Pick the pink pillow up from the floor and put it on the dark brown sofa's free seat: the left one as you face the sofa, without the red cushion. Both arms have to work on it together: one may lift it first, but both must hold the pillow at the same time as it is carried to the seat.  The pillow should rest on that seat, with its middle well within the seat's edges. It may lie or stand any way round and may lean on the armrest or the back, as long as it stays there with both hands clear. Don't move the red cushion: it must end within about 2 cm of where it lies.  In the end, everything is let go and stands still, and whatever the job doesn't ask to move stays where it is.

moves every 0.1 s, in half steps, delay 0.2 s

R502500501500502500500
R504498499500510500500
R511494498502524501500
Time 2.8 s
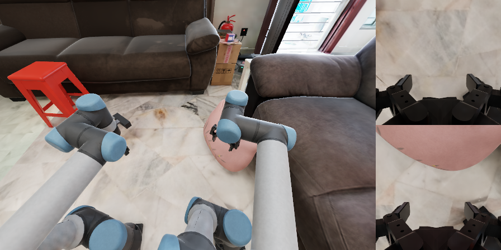C547 R540651351498600500577501436085 L416648344500600502579501439085

R520492497501538503500
R528488493503556503500
R535484491502570505500
R542480489504584506500
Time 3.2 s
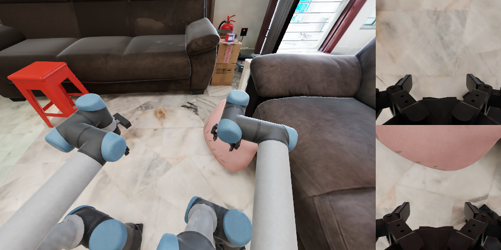C547 R542651351498600501569502428085 L416648344500600502579501439085

R546478489504596508500
R552476486506606508500
R555474483505616510500
R555472481505622510500
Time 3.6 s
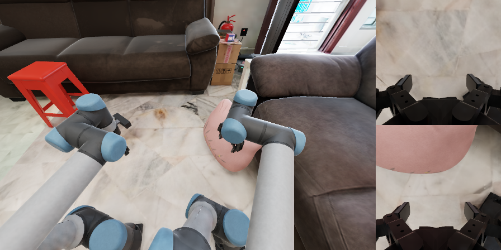C547 R547648350496600503540505408085 L416648344500600502579501439085

R556472480504624512500
R556472480504626512500
R554472479505626515500
R552472478505622515500
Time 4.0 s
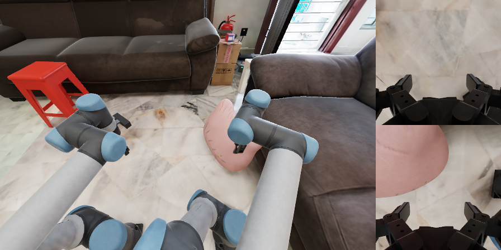C547 R554645348495600508490507401085 L416648344500600502579501439085

R549474477505618515500
R546476478505612515500
R542478479504602514500
R536480481504592512500
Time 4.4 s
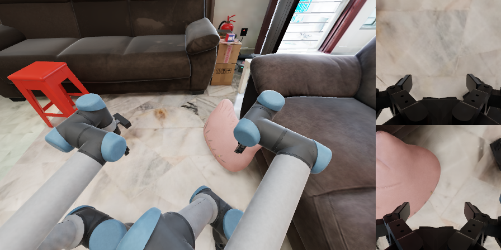C547 R560642345494599513443507418085 L416648344500600502579501439085

R529484483502578511500
R524486487503562510500
R516490491502546507500
R509494493502530505500
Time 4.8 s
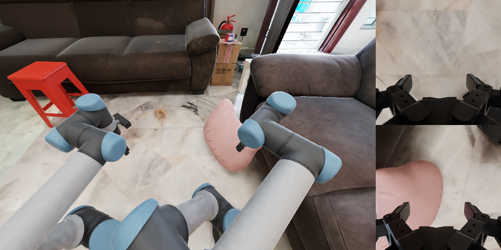C547 R564639343495598517417505444085 L416648344500600502579501439085

R506496496501518503500
R501498496501510503500
hold
hold
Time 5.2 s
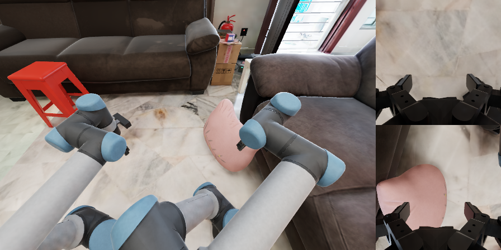C547 R565639343495598518411504455085 L416648344500600502579501439085

hold
hold
L503498503500502500500
L514490514501508498500
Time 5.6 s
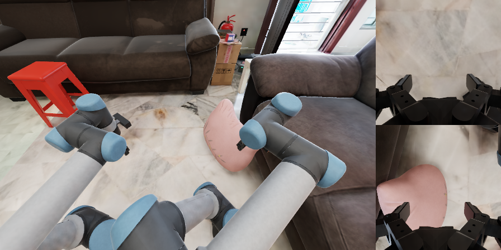C547 R565638342495598518410504456085 L416648344500600502579501439085

L532480530499518496500
L555466554500530494500
L581452576501542492500
L607442598501556490500
L634434618503566486500
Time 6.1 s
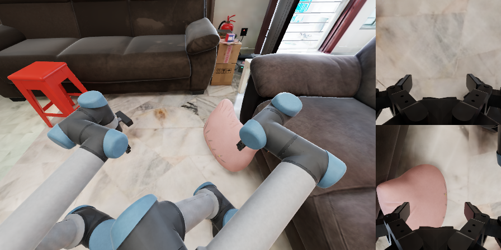C547 R565638342495598518410503456085 L421644350502600502572500431085

L661430633503578484500
L686428647505588480500
L712432656505596479500
L670448620506576483500
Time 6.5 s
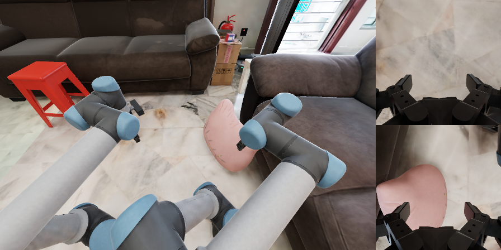C547 R565639342495598518410503456085 L439636365509600501547497412085

L688456622506580483500
L706462624509586482500
L740468632512598479500
L697478604509578482500
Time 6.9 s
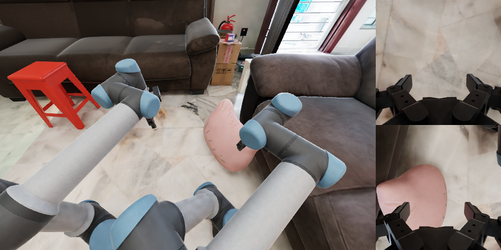C547 R565639342495598518410503456085 L459630379515599500519497402085

L718486603511584481500
L735498598512590479500
L690502576510572482500
L713510576514580479500
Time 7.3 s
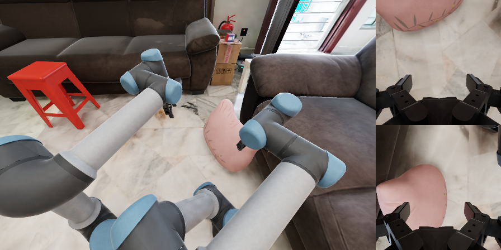C547 R565639342495598518410503456085 L485628392523597497483501401085

L732520570514584478500
L757532566518594474500
L707528550514574479500
L713538540514578478500
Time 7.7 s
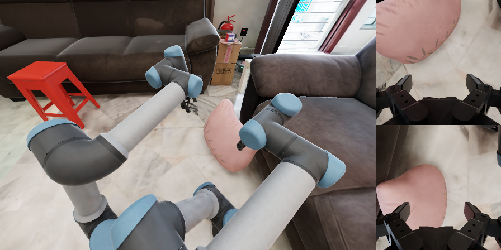C547 R565639342495598518410503456085 L511629402530595493451509413085

L713546529516576478500
L722554521517580476500
L724562514518580474500
L713564504518576474500
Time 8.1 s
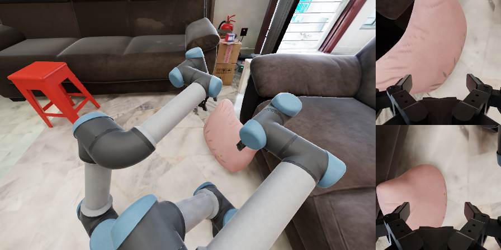C547 R565639342495598518410503456085 L540634407536592488425521438085

L690564496517570476500
L663558490514560479500
L629550489512548483500
L593538490508534488500
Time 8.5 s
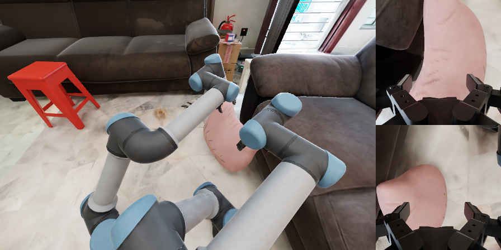C547 R565639342495598518410503456085 L563641407541590483413533464085

L560526494505522491500
L534516495502512494500
L518510496501506498500
L510506497
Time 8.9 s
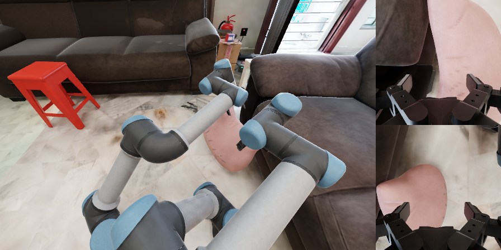C547 R565639342495598518410503456085 L572644406542589481411537474085

L507504498
L504504499
L503502499
L502502501
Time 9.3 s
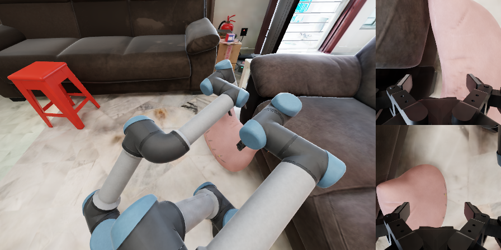C547 R565639342495598518410503456085 L573645406542588480411537475085

hold
hold
hold
hold
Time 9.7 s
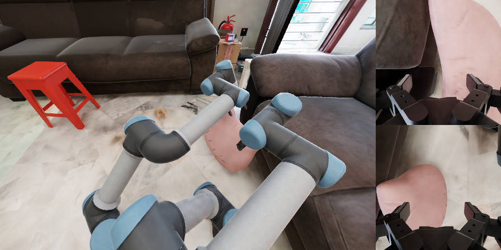C547 R565639342495598518410503456085 L573645406542588480411537475085

L498500499500500500460
L498500499500500500460
L498500499500500500460
hold
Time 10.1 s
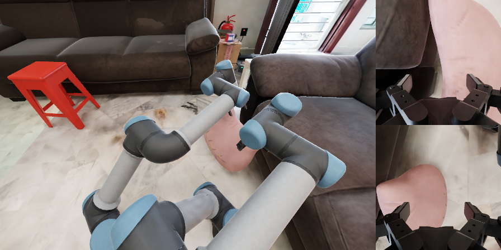C547 R565639342495598518410503456085 L573645406542588480410537475085

L500498500501500498460
L500496500501500498460
L500496500501500498460
L500496500501500498460
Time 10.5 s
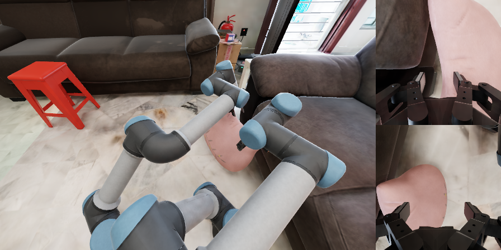C547 R565639342495598518410503456085 L573646406542588480410537475045

L500496500500500500465
L497496501500500500478
L497498501500500500493
hold
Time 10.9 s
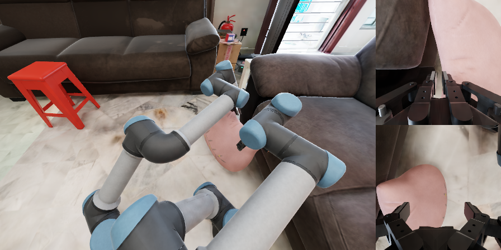C547 R565639342495598518410503456085 L573645406543588480411538476005

hold
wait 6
L509506503502502501496
L516514508504504501514
L522520510504504501500
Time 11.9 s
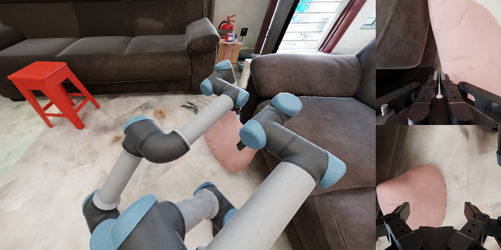C547 R565639342495598518410503456085 L573645406543588480411538476004

L526526511505504504500
L528528512505504504500
L528528512505504504494
L524526509503504503486
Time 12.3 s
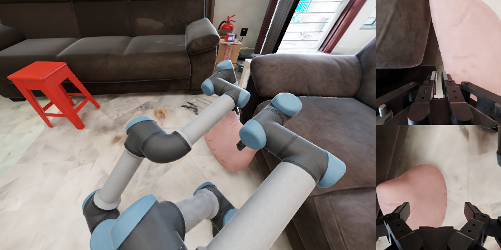C547 R565639342495598518410503456085 L575646407542589481410538478018

L519528507501502503486
L513530505501502503486
L510530501499502502494
L508530501
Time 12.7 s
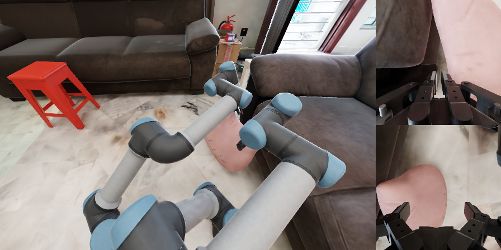C547 R565639342495598518410503456085 L577648408541589482410537479004

L506530500
L506530500
L506530500
L506528500
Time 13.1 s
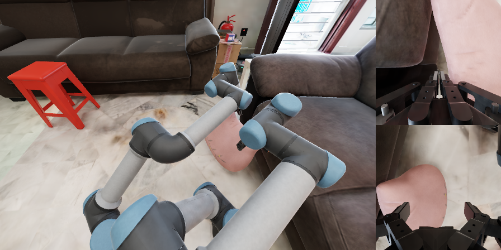C547 R565639342495598518410503456085 L578650409541589482409537480003

L506526500
L504526499
L504524499
L505524498
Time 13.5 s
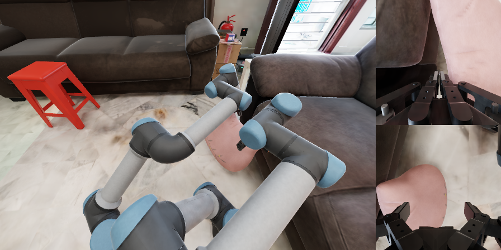C547 R565639342495598518410503456085 L578652409541589482409537480003

L505522498
L505522498
L505520498
L505518498
